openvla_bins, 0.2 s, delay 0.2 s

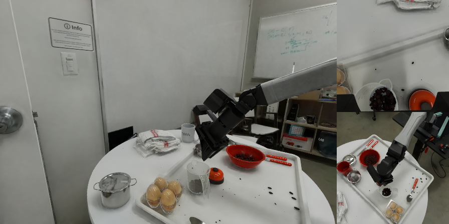R 141 160 590, -45 67 60, 75 -8 65, 34. Camera 424, 1 -97 -25

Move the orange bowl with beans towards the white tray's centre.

167 129 153 111 136 126 119
